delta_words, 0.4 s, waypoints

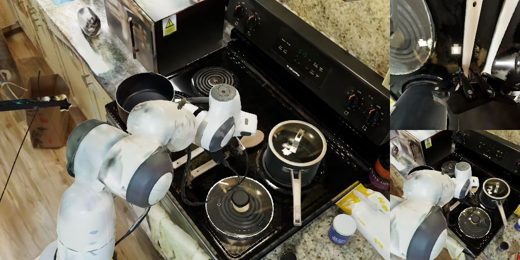R 115 1156 820, 11 99 13, -59 -4 81, 20. Camera 1181, 0 78 62, 100 0 0

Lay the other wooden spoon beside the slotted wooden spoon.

R right 1 down 7 away 8 tipright 1 open 26
